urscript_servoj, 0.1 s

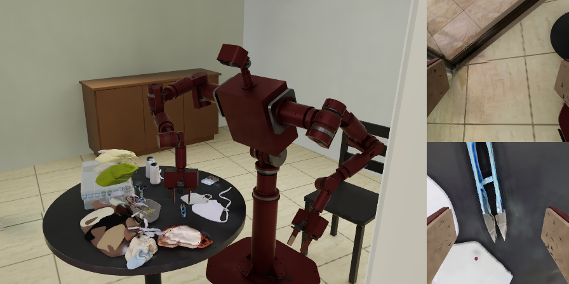R joints 14 104 -8 -54 85 81 22, 504 -38 48, 1 -1 -100, 74 -67 1, 56. L joints 120 87 -74 -116 40 25 -19, 267 406 -54, 68 0 -73, -25 -94 -23, 74. Base. Camera 1346 1171 850, -61 -72 -34, -76 65 0
servoj([0.2415, 1.8157, -0.1336, -0.9503, 1.4861, 1.4072, 0.3785]) # right
rq_move(60) # right
servoj([2.1005, 1.5214, -1.2952, -2.0263, 0.6995, 0.4350, -0.3284]) # left
rq_move(0) # left
set_base([0.000, 0.000, 0.0000])

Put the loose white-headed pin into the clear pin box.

servoj([0.2470, 1.7384, -0.1662, -1.0678, 1.4790, 1.3795, 0.5044]) # right
rq_move(61) # right
set_base([0.000, 0.000, -0.0003])
